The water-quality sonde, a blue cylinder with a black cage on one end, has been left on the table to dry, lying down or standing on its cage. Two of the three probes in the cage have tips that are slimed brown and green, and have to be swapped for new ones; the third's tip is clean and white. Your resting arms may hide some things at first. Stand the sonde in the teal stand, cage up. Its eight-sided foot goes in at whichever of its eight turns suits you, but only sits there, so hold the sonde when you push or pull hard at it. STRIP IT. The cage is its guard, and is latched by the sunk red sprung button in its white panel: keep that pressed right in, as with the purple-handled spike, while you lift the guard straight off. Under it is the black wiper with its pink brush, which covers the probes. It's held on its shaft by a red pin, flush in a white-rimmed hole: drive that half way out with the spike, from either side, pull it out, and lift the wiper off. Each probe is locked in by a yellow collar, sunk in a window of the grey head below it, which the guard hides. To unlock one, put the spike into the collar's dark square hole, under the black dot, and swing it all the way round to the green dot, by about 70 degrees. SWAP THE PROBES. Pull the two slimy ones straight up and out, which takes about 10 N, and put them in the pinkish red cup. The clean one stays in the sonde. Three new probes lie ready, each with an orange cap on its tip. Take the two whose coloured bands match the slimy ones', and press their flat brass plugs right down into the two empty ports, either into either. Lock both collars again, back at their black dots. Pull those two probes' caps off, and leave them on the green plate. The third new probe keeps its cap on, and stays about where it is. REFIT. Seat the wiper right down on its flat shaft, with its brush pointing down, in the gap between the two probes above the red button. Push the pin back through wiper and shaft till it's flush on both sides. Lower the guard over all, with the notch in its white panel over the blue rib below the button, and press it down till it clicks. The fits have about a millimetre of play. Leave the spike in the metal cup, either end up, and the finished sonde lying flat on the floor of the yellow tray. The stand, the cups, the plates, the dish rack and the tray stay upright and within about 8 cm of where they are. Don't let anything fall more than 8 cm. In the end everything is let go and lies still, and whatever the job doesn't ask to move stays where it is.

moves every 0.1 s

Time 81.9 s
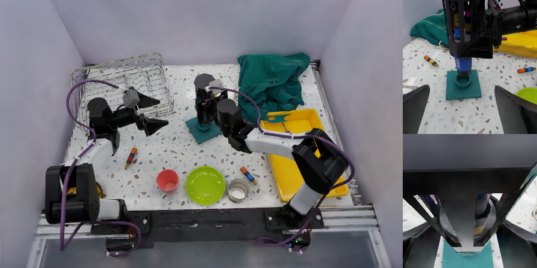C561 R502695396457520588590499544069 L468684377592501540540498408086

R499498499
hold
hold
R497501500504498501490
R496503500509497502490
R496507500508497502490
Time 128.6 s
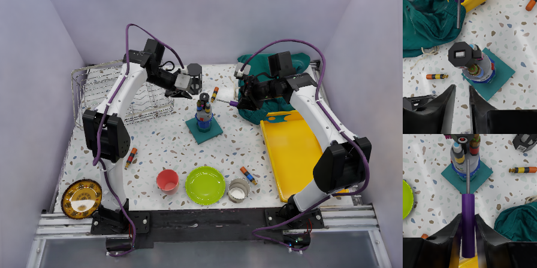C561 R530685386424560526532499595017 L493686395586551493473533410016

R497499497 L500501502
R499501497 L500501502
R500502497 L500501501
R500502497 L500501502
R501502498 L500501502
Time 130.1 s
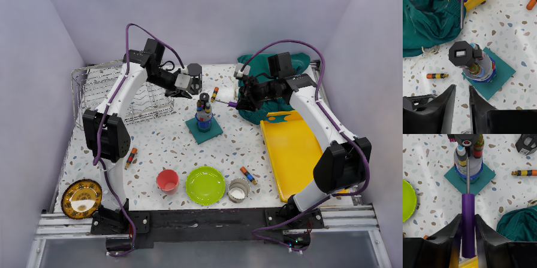C561 R529685385423559525531501595017 L492687395585552494473533410016

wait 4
R496500502 L504500500
R492500504 L507499499
R489500506500501500490 L509499499500499500500
R489500507 L509500498
R491500509 L509500496
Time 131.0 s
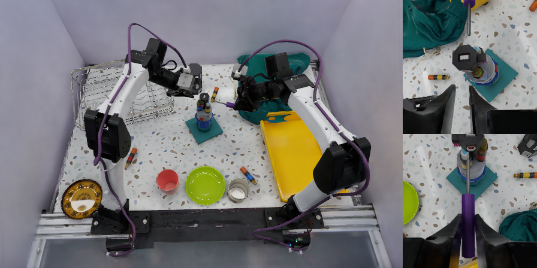C561 R527685384423559524530501595017 L495686396585552495474534410016

R492501509 L508501494
R492501508 L508502491
R491502508500500499490 L508503489499501501500
R493502508 L506500489
R495502509 L503496491
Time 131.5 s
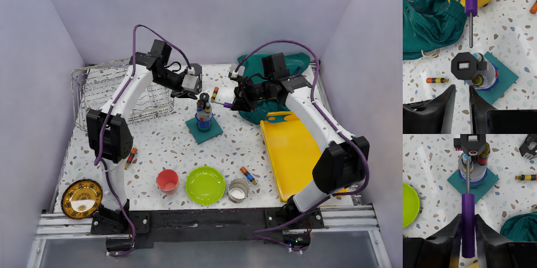C561 R525686384423559524530501595017 L497688396585552494473533409016

R497500509 L501496492
R497498508 L499496493
R497497508 L499496493
R497497507 L499496492
R498498505 L499495493
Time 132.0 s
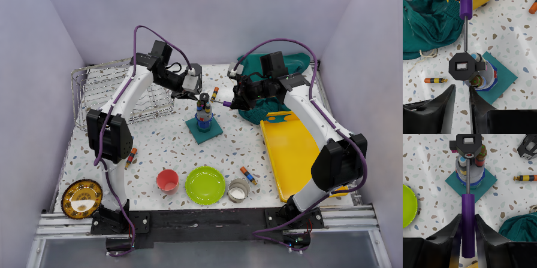C561 R525686386423559524531501595017 L497689395585553494473532409016

R499499503 L500493494
L501493496
L501497498
hold
L500503501
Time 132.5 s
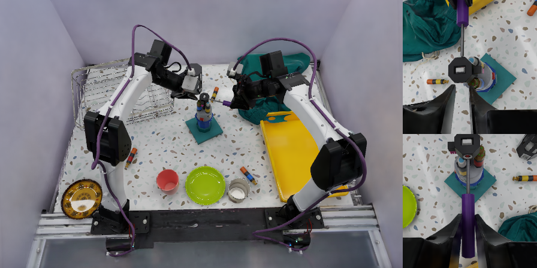C561 R524686386423559524531501595017 L498686394585552494473534410016

L500503501
L500503501
L500503501
L500503501
L500503501
L500503501
L500503501
L500503501
L500503501
L500503501
L500503501
L500503501
L500503501
L500503501
L500502501
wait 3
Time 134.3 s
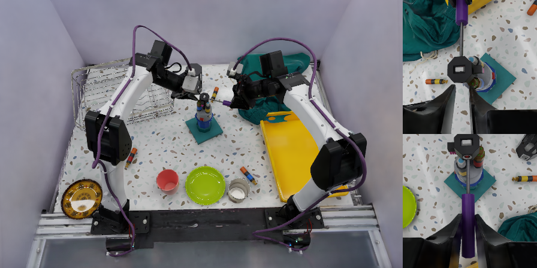C561 R524686386423559524531501595017 L498687394585552494473533410016

hold
R499500499
R498499499
R498500499
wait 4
R498498501501500501490
R496496502
R492494503503499503490
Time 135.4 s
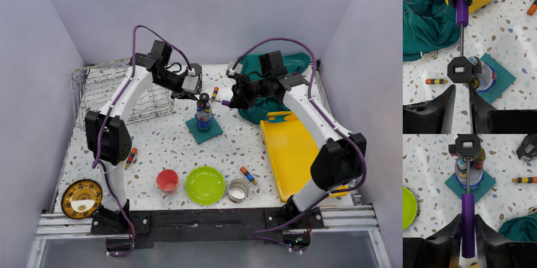C561 R524685386423559524531501595017 L498687394585552494473533410016

R489492503504498504490
R486490504505497504490
R484489504506496505490
R486490503505496504490
R489491503504496504490
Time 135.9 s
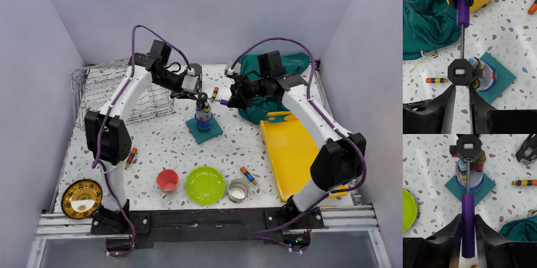C561 R522685386423558525531500595017 L497687394585552494474533409016

R490492503504496504490 L501499498
R490492503504496504490 L501499498
R491495503502497502490 L501499498
R492497503501499501490 L501499498
R493501502500500500490 L501499498
R496502501499501499490 L501499498
L501499498
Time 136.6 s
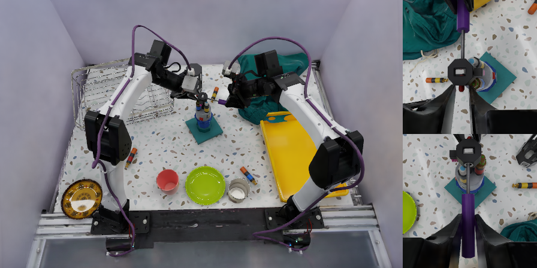C561 R520685387422558524530500595017 L497687394585553494474533409016

L501499498
L501499499
L501499499
L501499499
hold
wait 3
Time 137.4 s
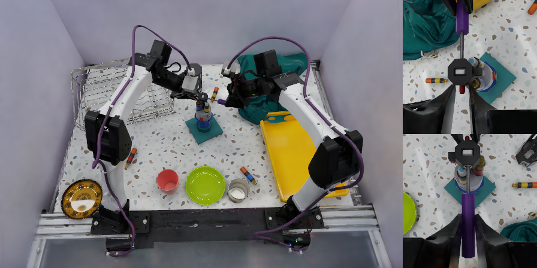C561 R520685387423559525531500595017 L497687394585553494473533409016

hold
L498499499
L496499499
L496499500
L496499500
L497498500499500500485
L497498500499500499485
L497498501500500499491
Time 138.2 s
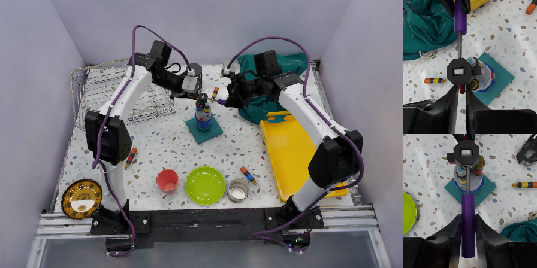C561 R520685387423559525531500595017 L497687393585553493473532409007

L498498503500500499494
L498498503500500499494
L499498502500500499494
L495500503501500500494
L491501504501499501494
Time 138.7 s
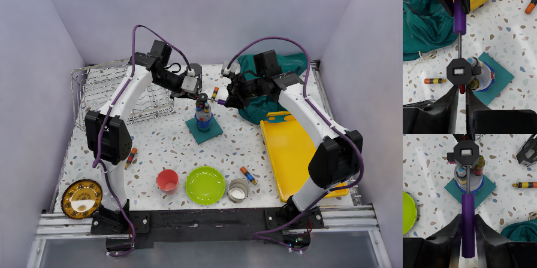C561 R520685387423559524530500595017 L497687393584553493472533410007

R507500496 L486502504
R514500493500498500490 L483502505
R514500492 L484502505
R518500489 L482501505499499501494
R520500488 L481500505499500500494
